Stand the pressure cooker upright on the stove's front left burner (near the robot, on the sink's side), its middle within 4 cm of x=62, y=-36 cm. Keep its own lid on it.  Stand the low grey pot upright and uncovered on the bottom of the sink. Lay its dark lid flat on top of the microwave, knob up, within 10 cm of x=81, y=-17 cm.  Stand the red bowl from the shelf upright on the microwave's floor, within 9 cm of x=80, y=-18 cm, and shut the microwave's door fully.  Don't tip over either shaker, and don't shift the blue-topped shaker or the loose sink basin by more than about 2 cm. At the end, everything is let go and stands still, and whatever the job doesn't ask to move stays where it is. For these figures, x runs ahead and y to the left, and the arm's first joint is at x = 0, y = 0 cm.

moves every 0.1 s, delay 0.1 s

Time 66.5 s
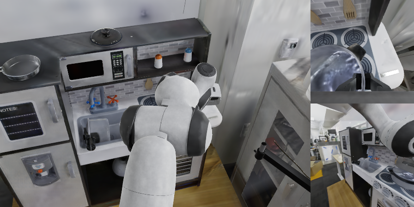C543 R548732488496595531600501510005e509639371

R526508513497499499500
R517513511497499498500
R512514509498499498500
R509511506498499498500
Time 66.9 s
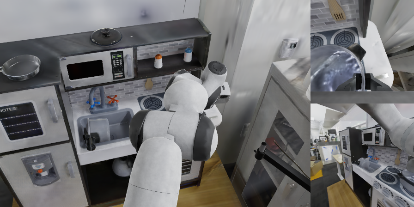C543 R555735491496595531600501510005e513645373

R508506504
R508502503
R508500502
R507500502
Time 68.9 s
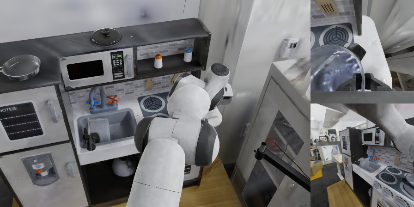C543 R559740494497596529599500511005e516654376

hold
hold
hold
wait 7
R500499499500500500540
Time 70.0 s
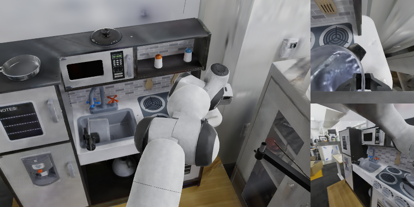C543 R559740494497596529599500511005e516654376

R500499499500500500540
R500499498500500500540
R500501498500500500526
R500480492500500500512
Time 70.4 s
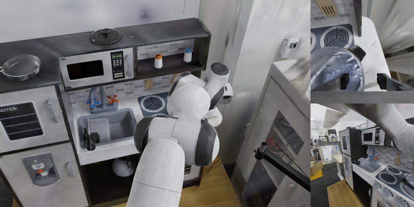C543 R559739494497596529599500511056e516653376

R500459486
R489454477
R477458468
R467469462499499501500
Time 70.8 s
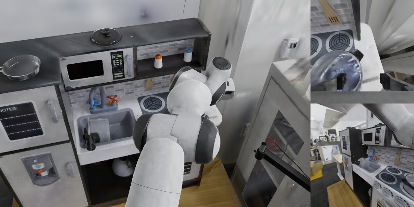C543 R559728492497595530599500510063e514645373

R460483459499498501500
R458493460
R457499460502498500500
R468501470
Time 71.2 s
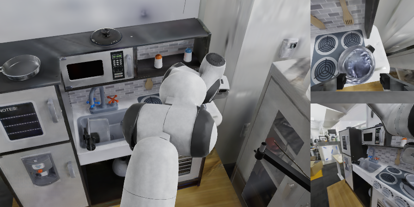C543 R549723484495596528599501512063e510633367

R467500470
R465499471503499501500
R461497469503499501500
R468497476503499501500
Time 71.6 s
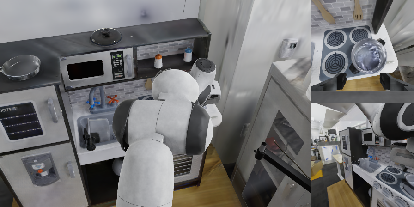C543 R539723475495596528599501513063e505624361

R466497475503499502500
R463497475504499502500
R459498473504499502500
R467498478504500502500
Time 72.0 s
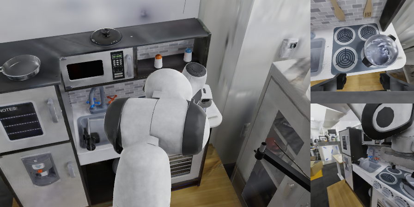C543 R529723469494596528599501516063e502618357

R465498478504500502500
R463497478504500502500
R458498476504500502500
R466498481504501502500
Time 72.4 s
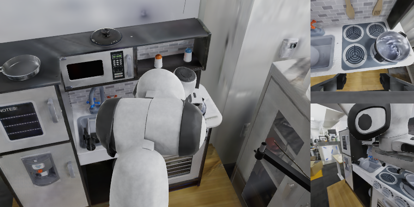C543 R519723463493595529598502517063e499614352

R465498481504501502500
R463499480505500502500
R459499479505500502500
R467499483504500502500
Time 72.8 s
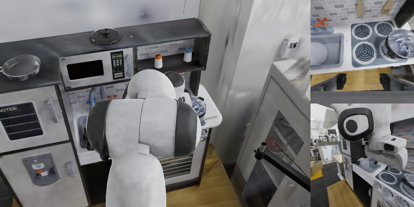C543 R508723458492595530598502519063e496611349

R465499482504500502500
R464499482504500502500
R459500480504500503500
R467499484504501502500
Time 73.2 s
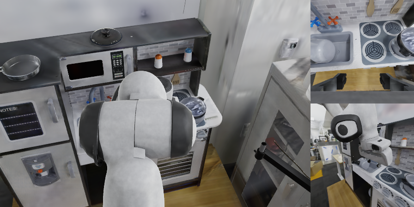C543 R499723454491595531598503520063e493609346

R466499483504501502500
R464499483504501502500
R459499481504500502500
R468499485504500502500
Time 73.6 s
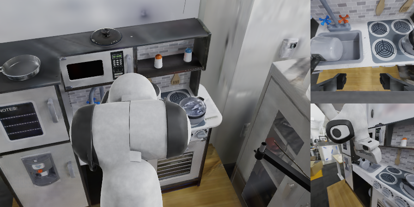C543 R488724449489594532598504521063e491608343

R467499484504500502500
R466499483504500502500
R461499481504500502500
R469498484504501502500
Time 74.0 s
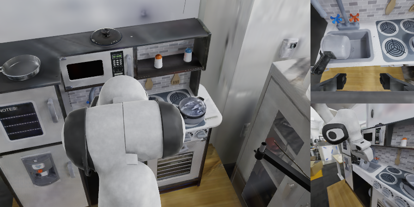C543 R476725444488594533597504524063e488607341

R467498483504501502500
R466498483504501502500
R461499481504500502500
R469499485504500502500
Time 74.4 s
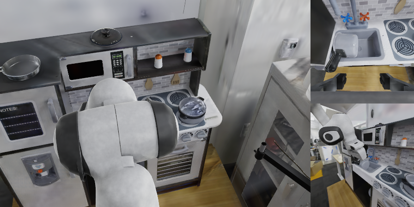C543 R467726440486593534597505525063e485606340

R467499485504500501500
R466500485504501501500
R464500484503500501500
R471500487503500501500
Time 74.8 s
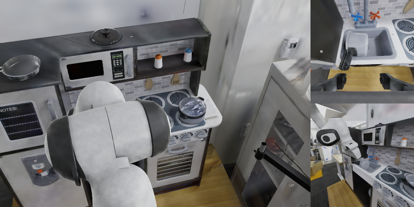C543 R456726436485593535596506525063e482606338

R478504494503500500500
R485507500503500500500
R488509504503500499500
R489512506503500499500
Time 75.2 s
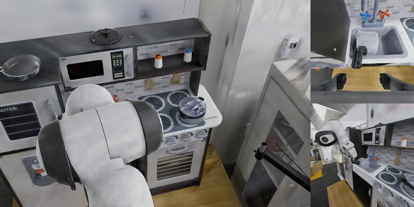C543 R447727432483592535596508526063e479606337

R489514508503500499500
R490514509503500499500
R491514511503501499500
R491512512503501499500
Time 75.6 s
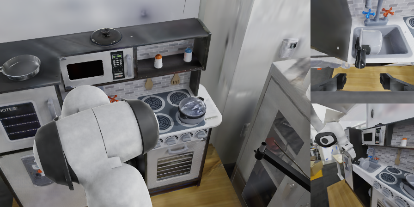C543 R444729431483592535596507526063e477607338

R490512513503500500500
R490511514503500500500
R493510513503500500500
R494509512503500500500
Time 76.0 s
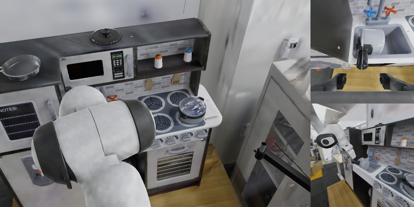C543 R443730432484592535596507526063e476608339

R495507511503500500500
R495506511503500500500
R495506510503500500500
R495506510503500500500
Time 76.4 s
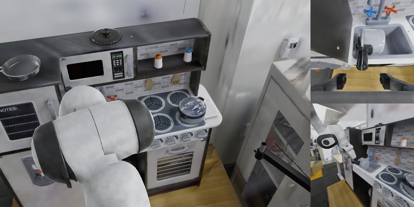C543 R443731432484592535596507526063e475608340

R495506509
R497506506
R498503504
hold
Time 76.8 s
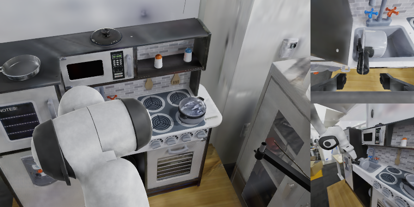C543 R441732434484591537596506527063e474610342

R501498500
R501497499
R502497498
R502497498
R502497498
R502497498
R502497498
R502497498
R501497498
R501498498
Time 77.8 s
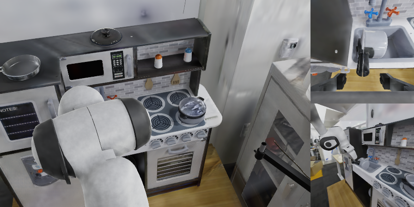C543 R441733435484591538596506526063e474610343

R501498497
R501499497
R501500497
R500500497
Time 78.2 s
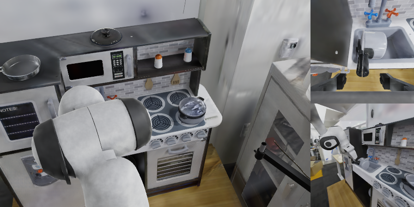C543 R441732435484591538596506526063e474610343

R500501497
R500500497
hold
hold
hold
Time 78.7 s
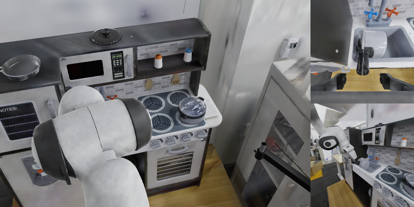C543 R441732435484591538596506527063e474610343

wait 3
R498509504
R497516507
R497521509500501500500
R497524512
R497525514
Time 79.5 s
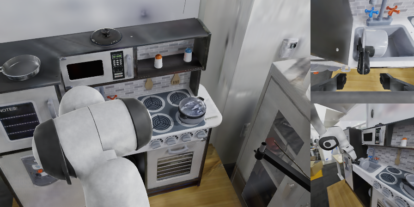C543 R441733434483592537596507527063e474610343

R495523517
R495521518
R494520519502502500500
R495520519
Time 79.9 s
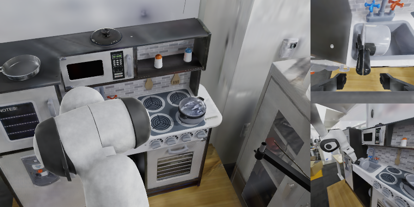C543 R441737434484592535596507526063e473612346

R495519518
R496517517
R496514515
R496512514
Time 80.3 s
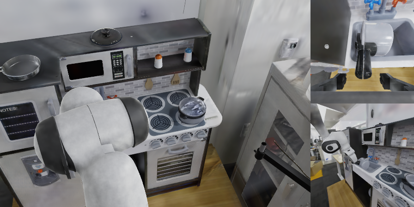C543 R440740436484592535596507525063e473614348

R497510513
R497510513
R497510513
R497510511
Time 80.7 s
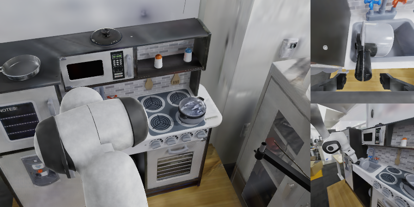C543 R440740437484592536597507525063e472615349

R498509508
R499505505
R499501502
R500498500
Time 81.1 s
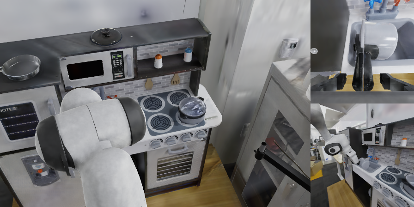C543 R439743439485591537597506525063e471618352

R500496498
R501496497
R501496497
R501496497
R501496497
R501496497
R501496497
R501497497
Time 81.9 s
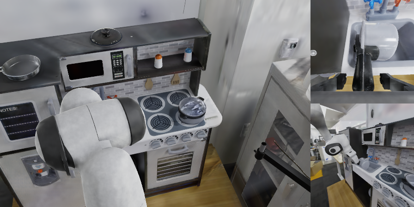C543 R439743440484591538597506525063e471618352

R501498496
R501499496
R501500496
R501501497
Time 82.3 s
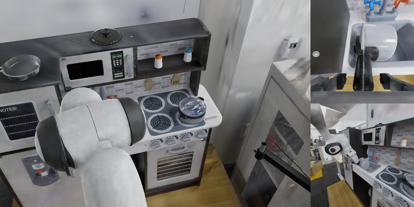C543 R439742440484591538597506525063e471617352

R500501498
hold
hold
hold
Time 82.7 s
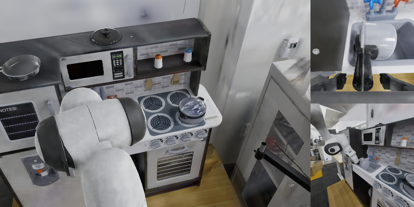C543 R440743439484591538597506525063e471617351

hold
hold
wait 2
R501500501500500500460
R501500501500500500460
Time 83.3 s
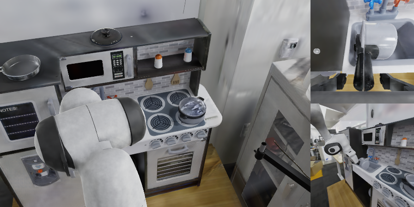C543 R439743439484591538597506525056e471617351

R501500501500500500460
R500500501500500500468
R500499501500500500468
R500499501500500500468
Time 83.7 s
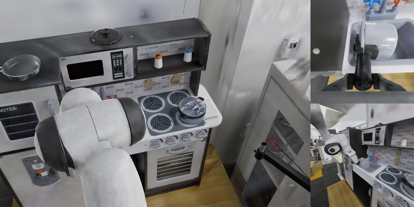C543 R439743439484591537597506524032e471617351

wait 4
R506486502
R512472504
R520454501
R525440496
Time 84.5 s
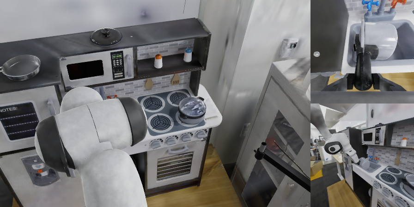C543 R441740440485592537597507523032e472615349

R533434491500501503490
R539434487499503507490
R542450491498507512490
R543465499498510516490
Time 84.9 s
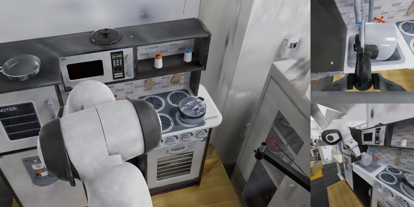C543 R450722440481591536597513519032e479607339

R541479506497511517490
R538488512497512518490
R535491517498512519490
R533491521499513520490
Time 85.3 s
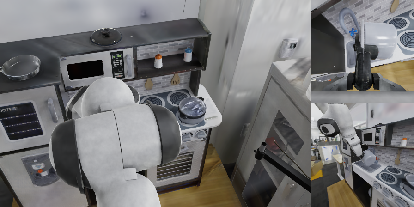C543 R462714440469588536595532505032e487602332

R531491522501512521490
R531493522502512521490
R531497520504511521490
R531501519505511521490
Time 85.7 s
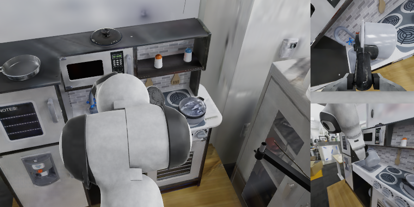C543 R471711444454579540584553492032e491602333

R530505518506510521490
R531508518507510522490
R531512518508510522490
R532514518508510522490
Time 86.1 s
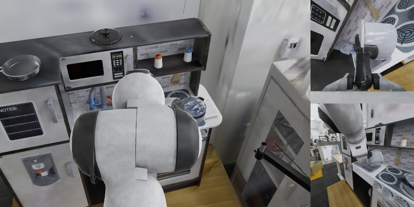C543 R479709447441563551567573487032e495603334

R532517517509510521490
R531518516510509521490
R530519514510509521490
R530520513510509521490
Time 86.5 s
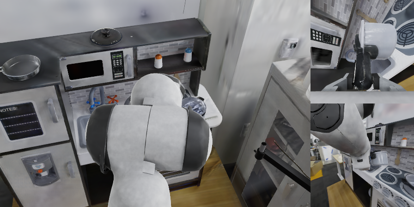C543 R486710450434542562546588488032e500605338

R531521512510510521490
R531521510511510521490
R531525510511510522490
R531529509510510522490
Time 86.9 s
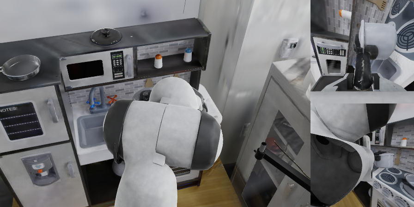C543 R494711452434519572523597496032e506609344

R526536508507507516490
R520539507504504510490
R514537508502502506490
R509532509502502504490
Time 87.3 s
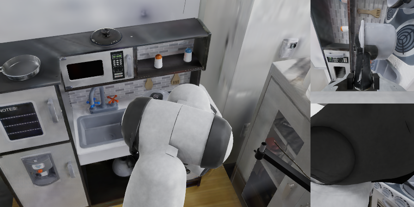C543 R501718453437503578506600502032e513615350

R507527508501501502490
R507524506501501502490
R507522505
R508522504
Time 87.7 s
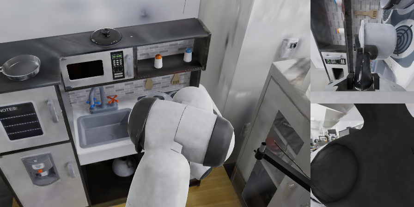C543 R502722454438500578504600502032e515620354

R508523504
R507523503501501502490
R506520503
R505518503
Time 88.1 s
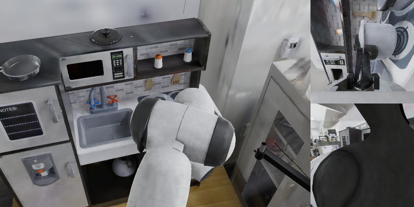C543 R503725454438500579503600503032e516621356

R505516503
R504514502
R504513502
R504513502
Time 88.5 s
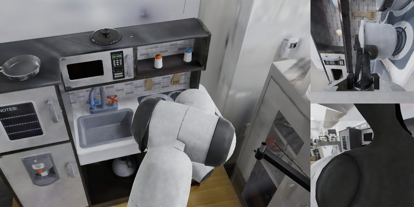C543 R503726454438499579502600503032e517623357

R504512502
R502510502
R500506501
R498501501
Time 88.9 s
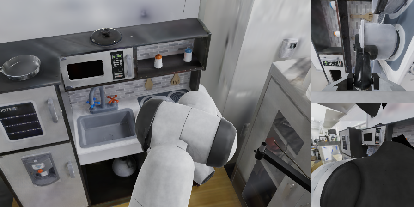C543 R505729455439498579502600504032e518625358

R498498500
R498497499
R499498499
R500498498
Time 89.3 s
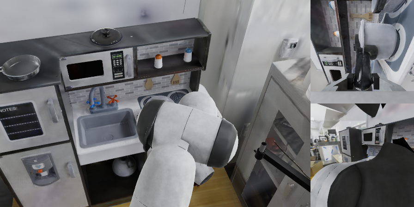C543 R504729455439498579501600504032e519626359

R500498498
R500498498
R500498498
R500498498
R500498498
R500498498
R500498498
R499498498
R499499498
R499499498
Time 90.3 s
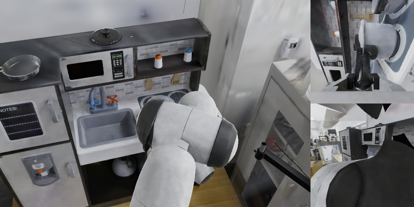C543 R504729456439498579502600504032e519625358

R498500497
R498500497
R498500498
hold
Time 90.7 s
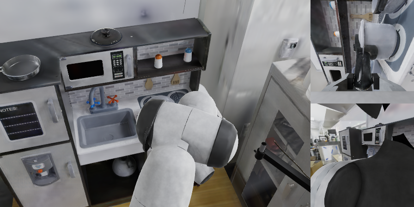C543 R504729455439498579502600504032e519625358

hold
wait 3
R500501500500500500540
R500501500500500500540
R500501500500500500540
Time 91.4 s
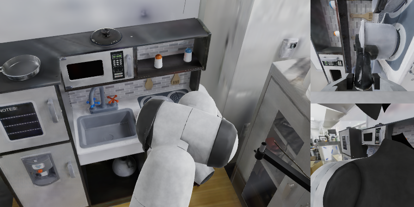C543 R504729455439498579502600503044e519625358

R500501500500500500523
R510501488498501498500
R521500477496502497500
R526499472495503496500
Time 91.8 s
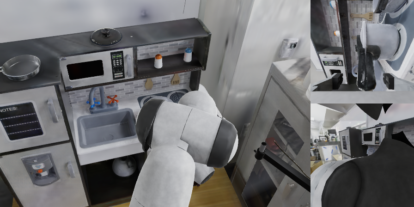C543 R505729454439500579503600503076e518623357

R528492478491506492500
R525487488487508488500
R519482497483509485500
R515478503482510484500
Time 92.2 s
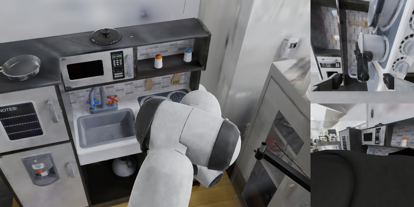C543 R513728449443512582511599493076e517619352

R514478508483509482500
R515481510483508482500
R519487514485504481500
R523492518485501480500
